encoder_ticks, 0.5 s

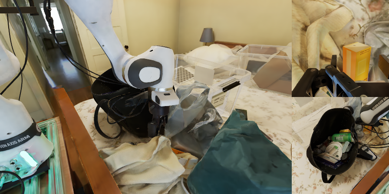R joints -25 22 2 -133 -24 146 58, 444 -220 112, -15 -15 -98, 85 48 -21, 71. Camera 195 -548 545, 45 74 -51, 84 -54 -4
1758,2295,2069,535,1772,3714,2707,71

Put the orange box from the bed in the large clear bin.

1760,2298,2065,541,1759,3718,2721,72
